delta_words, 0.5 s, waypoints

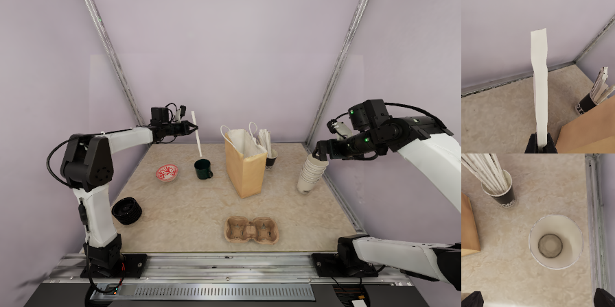R 359 363 428, -6 79 61, 100 2 7, 94. L -185 406 695, 71 30 64, 70 -47 -55, 5. Camera 663, 0 64 77, 100 0 0

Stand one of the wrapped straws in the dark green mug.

R right 15 down 31 away 6 tipnear 3 tipright 2 open 1 L right 4 down 7 tipnear 2 cw 1 tipright 1 close 1
